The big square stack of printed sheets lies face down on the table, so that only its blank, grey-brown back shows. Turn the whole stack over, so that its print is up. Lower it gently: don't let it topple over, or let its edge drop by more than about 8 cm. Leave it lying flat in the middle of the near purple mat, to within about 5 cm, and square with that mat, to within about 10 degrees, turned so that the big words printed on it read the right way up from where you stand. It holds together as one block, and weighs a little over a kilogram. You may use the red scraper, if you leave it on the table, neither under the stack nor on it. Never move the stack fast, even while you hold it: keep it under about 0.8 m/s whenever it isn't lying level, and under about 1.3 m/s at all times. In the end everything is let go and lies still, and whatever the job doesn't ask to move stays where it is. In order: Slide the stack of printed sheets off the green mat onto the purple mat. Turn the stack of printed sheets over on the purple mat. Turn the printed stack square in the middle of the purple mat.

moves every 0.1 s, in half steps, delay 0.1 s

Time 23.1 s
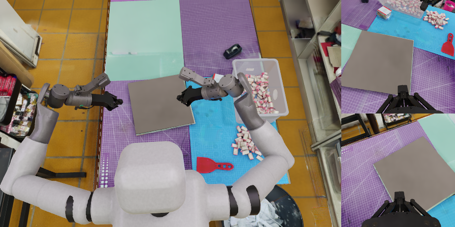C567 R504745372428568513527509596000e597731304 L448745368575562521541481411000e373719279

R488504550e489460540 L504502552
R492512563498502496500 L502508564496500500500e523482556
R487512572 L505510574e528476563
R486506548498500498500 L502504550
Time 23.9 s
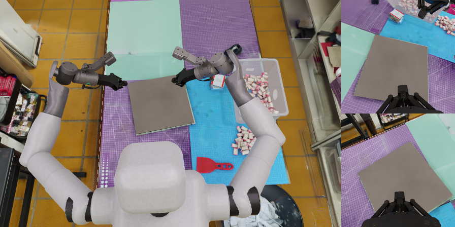C567 R498749395428568512528512595000e586720320 L450749391575562521541480411000e383718301

R486512548508502501500 L504512552510498501500e515484526
R485518562516504502500 L500518564517496504500
R484524568516504502500 L504522570519496506500
R485516546510502501500 L508514549513498505500
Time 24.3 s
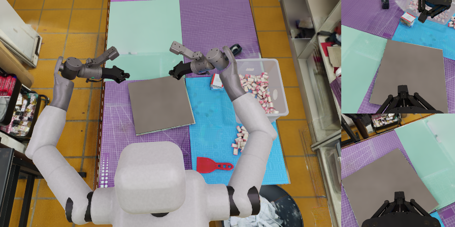C567 R495751407427566519529504596000e579720325 L451752404574561528543489410000e388716307

R485520546504504500500 L506518548504496503500
R485526558502506500500 L501526562503494506500
R484532564500506498500 L502530568503494506500
R487520544 L504516546
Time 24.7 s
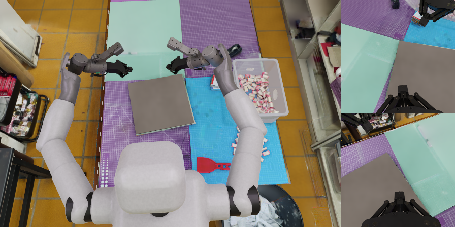C567 R491756418428565523531501595000e571719328 L452756415571562533546495411000e395717313

R484532504 L498532504498496504500
R481554478 L491554479499498508500
R477570462498502498500 L490570467497500508500
R481564456498502496500 L491566461497500508500
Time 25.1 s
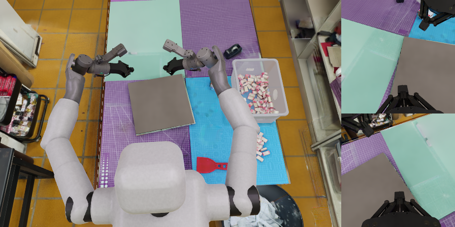C567 R487764419429566524533500595000e566721329 L452764416568565534547497412000e397718314

R482560450495498495500 L493562455497502508500
R482558448495496493500 L494560450497504510500
R488542465497498492500 L498542466497502508500e481506480
R487542461497498492500 L502540464497502506500
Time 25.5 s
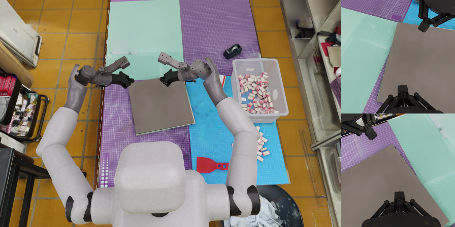C567 R483775410431569522532501595000e568728325 L452775408565569532546498411000e393723308

R488548453497498490500 L498546454497504508500
R485556443497496490500 L495556444497504508500
R489540461497498494500 L495540460497502506500
R489538457497498494500 L493538459497502506500
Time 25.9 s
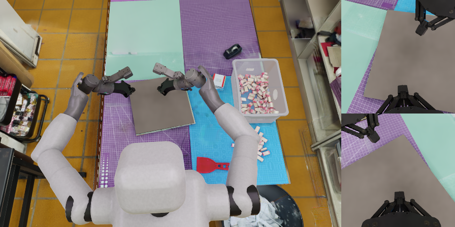C567 R480783401435573520530501595000e569732322 L452783399562573529544499410000e389724303

R488544449497498492500 L490542451497502508500
R487550441497498490500 L487552443495502509500
R493536459497498492500 L491538459497502506500
R496528464 L492530465497502504500
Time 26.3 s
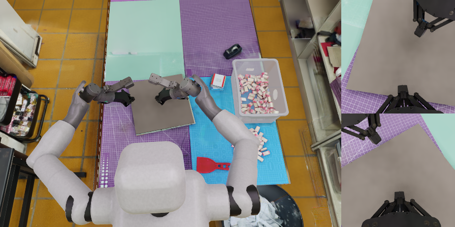C567 R477791392438577518529502596000e570736319 L451791390559576527543499410000e385726298

R500526468500500496500 L492526467498500504500
R500528468 L490526469498500504500
R499522474498500496500 L493522473
R502520480 L494518481498500502500
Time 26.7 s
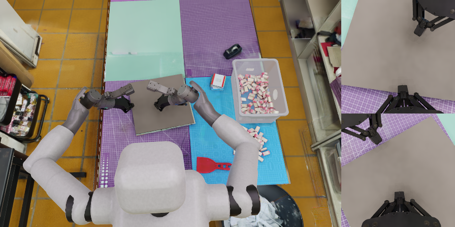C567 R476795386439578516529502596000e571739316 L450796384557578526542499409000e383727294

R502514484 L496514482
R502514486500500496500 L496512486498500502500
R503512488 L494512487
R501510490 L495510489
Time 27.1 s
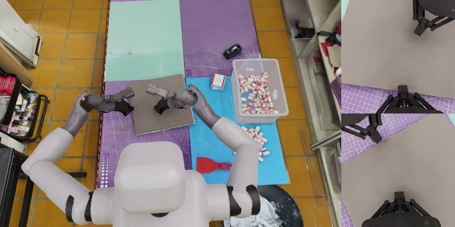C567 R476798382441579516529502596000e571740315 L449798381557579525542498409000e382727293

R501512488 L495510489498500502500
R503512490 L497510488
R503508494 L495506493
R504504498 L496504497
